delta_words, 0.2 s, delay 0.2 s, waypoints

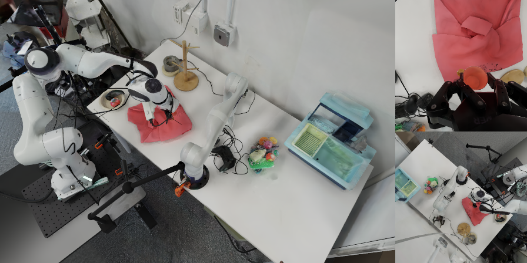R -152 1208 741, 10 97 21, -28 -18 94, 58. Camera 1355, 0 89 46, 100 0 0

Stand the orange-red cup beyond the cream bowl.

R left 54 up 1 away 54 cw 9 tipleft 12 close 40
